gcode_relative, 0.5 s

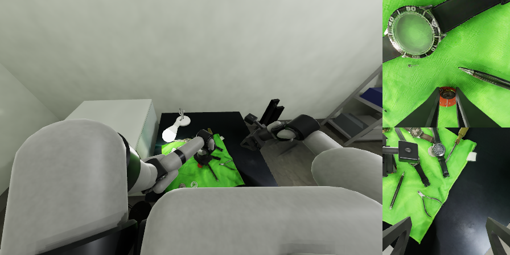R 444 -224 210, 39 34 -86, 67 -74 1, 89. L 422 -2 14, 0 0 -100, -69 -72 0, 19. Base. Camera 63 62 687, 70 0 -71, -1 -100 0

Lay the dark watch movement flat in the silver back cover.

T2 G91 G1 X0.0 Y0.0 Z0.0 A0.0 B0.0 C0.0 S10.4
